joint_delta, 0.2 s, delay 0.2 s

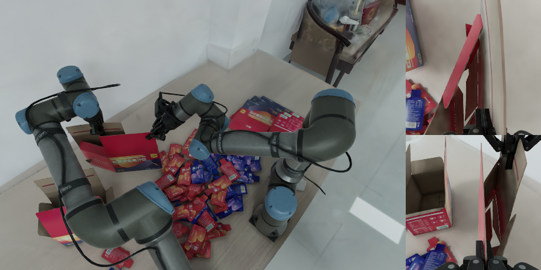R joints -68 -86 -117 -23 113 -19, 546 -116 332, 47 60 -64, 77 -64 -3, 3. L joints -103 -136 -27 -109 89 -63, 724 3 309, 0 0 -100, 77 -64 0, 3. Camera -26 174 1097, 42 -46 -78, -73 -68 0

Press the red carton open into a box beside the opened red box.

R523490505508496517497 L502492514495500492497
